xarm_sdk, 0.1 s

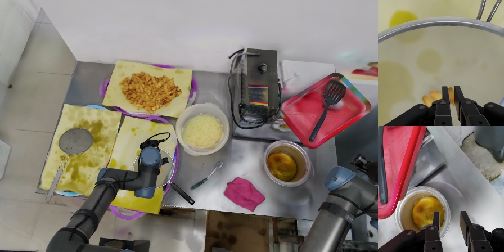R 429 -629 401, 40 -3 -92, -56 -80 -21, 27. L 432 147 58, 11 7 -99, 37 -93 -3, 10. Camera 164 -45 1307, 37 4 -93, 10 -100 0
right.set_servo_cartesian([429.0, -628.9, 401.3, -167.0, -19.6, -39.3])
right.set_gripper_position(261)
left.set_servo_cartesian([432.2, 147.4, 57.9, -178.4, -7.2, 21.8])
left.set_gripper_position(93)

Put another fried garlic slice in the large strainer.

right.set_servo_cartesian([429.1, -628.9, 401.3, -167.0, -19.6, -39.3])
right.set_gripper_position(257)
left.set_gripper_position(165)
